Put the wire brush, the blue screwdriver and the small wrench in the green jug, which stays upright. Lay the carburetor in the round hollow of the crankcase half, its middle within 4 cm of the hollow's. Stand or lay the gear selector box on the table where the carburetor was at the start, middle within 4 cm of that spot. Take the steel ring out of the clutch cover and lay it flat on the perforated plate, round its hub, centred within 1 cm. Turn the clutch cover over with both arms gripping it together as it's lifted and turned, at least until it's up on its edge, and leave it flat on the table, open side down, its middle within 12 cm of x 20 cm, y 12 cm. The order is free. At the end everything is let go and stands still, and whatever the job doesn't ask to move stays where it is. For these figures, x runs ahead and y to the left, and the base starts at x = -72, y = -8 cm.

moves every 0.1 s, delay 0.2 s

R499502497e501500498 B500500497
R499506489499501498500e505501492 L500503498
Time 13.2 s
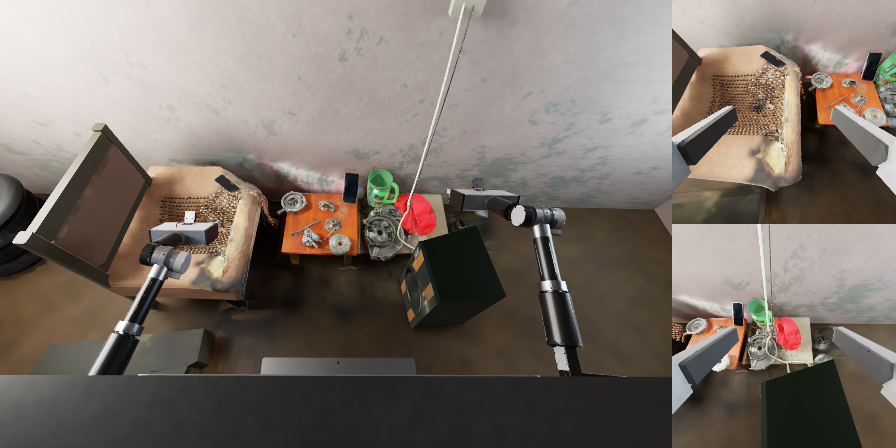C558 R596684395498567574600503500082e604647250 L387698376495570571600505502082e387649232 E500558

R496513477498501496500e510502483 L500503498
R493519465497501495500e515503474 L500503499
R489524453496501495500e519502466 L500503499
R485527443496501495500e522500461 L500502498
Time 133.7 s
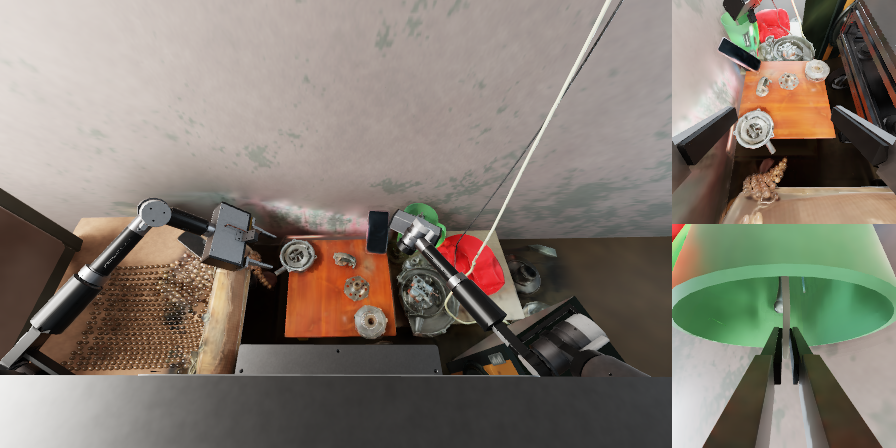C558 R573716391537561570412498548005e592643268 L455678339571571501501500400082e361637260 E500558

R500505500500500500514
R500501500500500500513
hold
hold
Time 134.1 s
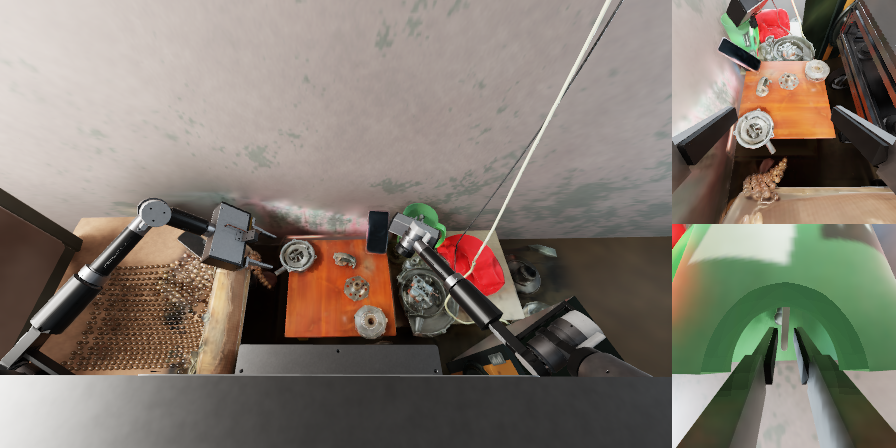C558 R573719391537561570412498548018e591643268 L455678339571571501501500400082e361637260 E500558

hold
hold
R500489500
R499477500
R499466501
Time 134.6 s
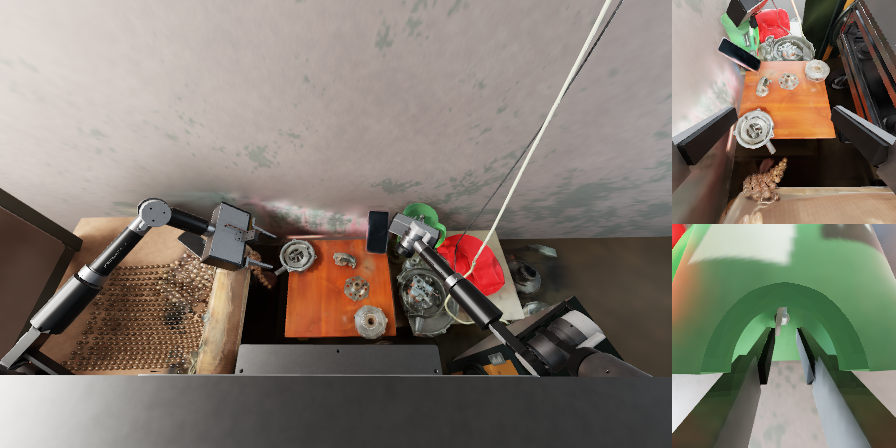C558 R572717391537561571412498547018e592643268 L455678339571571501501500400082e361637260 E500558

R501460500
R501457500501500500528
R501458500501500500528
R500467500500500500506
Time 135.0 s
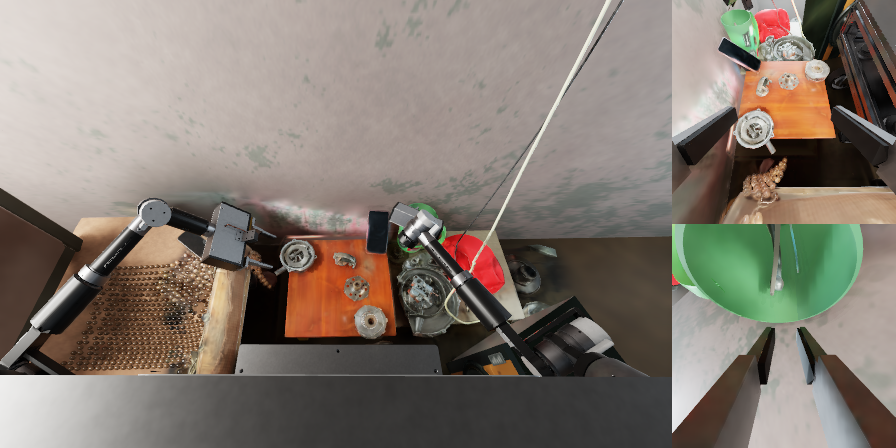C558 R572703392536560571412498547029e594644266 L455678339571571501501500400082e361637260 E500558

R500475501
R500488501
R500497501
hold
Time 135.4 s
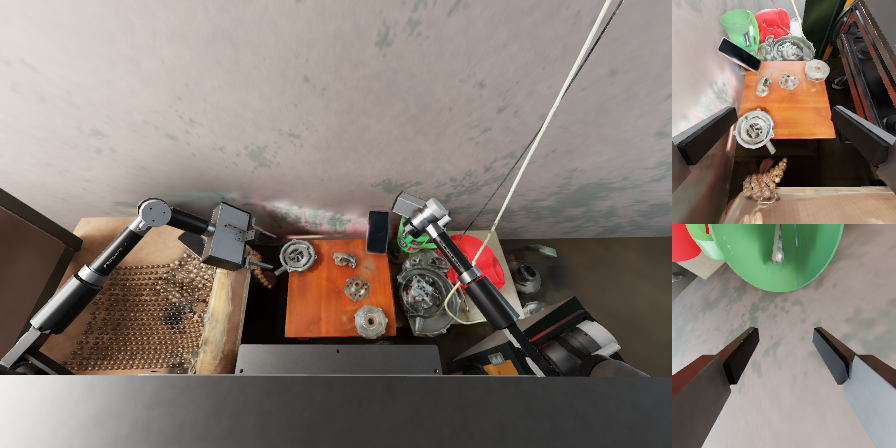C558 R572689392536560571412498547046e596644266 L455678339571571501501500400082e361636260 E500558

hold
R498503499500500502500e500501499
R493510497499503506500e498500501
R485519495498506513500e495499504
R477527492497509519500e493498505
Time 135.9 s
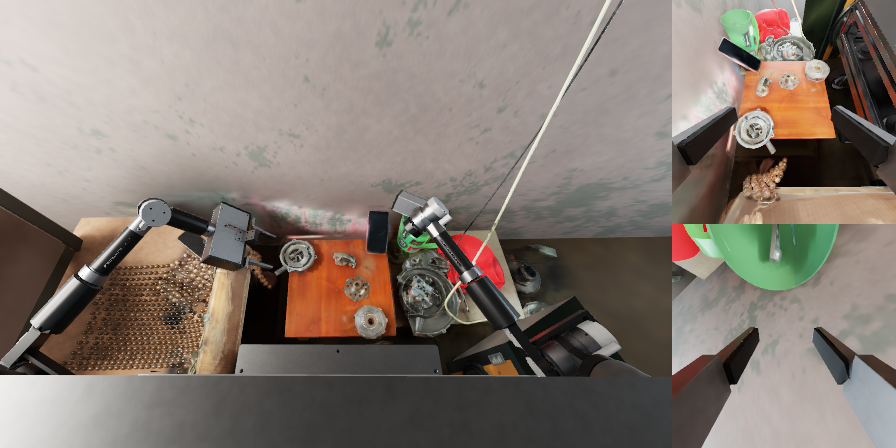C558 R572692391535562570413495549046e595644266 L455678339571571501501500400082e361636260 E500558

R471532488495512523500e490497506
R465534486493515526500e488497508
R458536482492519529500e486496509
R453534479491521529500e485495509
